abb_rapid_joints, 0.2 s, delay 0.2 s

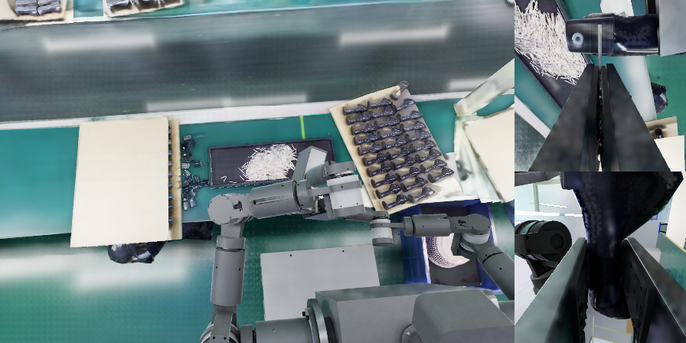R joints 142 -93 -10 74 61 31 -98, 323 182 192, 13 95 27, 4 27 -96, 17. L joints -12 99 -22 -75 -87 125 28, 371 184 237, 13 22 -97, -93 36 -4, 0. Camera 168 293 1139, 27 -2 -96, -8 -100 0
T_ROB_R: MoveAbsJ [142.1,-93.4,-9.7,74.4,61.3,31.3,-97.6], vmax, fine, tool0;
T_ROB_R: g_MoveTo 16.5;
T_ROB_L: MoveAbsJ [-12.1,98.9,-22.3,-75.4,-87.5,124.8,27.5], vmax, fine, tool0;
T_ROB_L: g_MoveTo 0.0;

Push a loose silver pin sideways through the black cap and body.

T_ROB_R: g_MoveTo 0.0;
T_ROB_L: MoveAbsJ [-12.5,98.5,-21.3,-75.7,-88.0,125.0,29.5], vmax, fine, tool0;
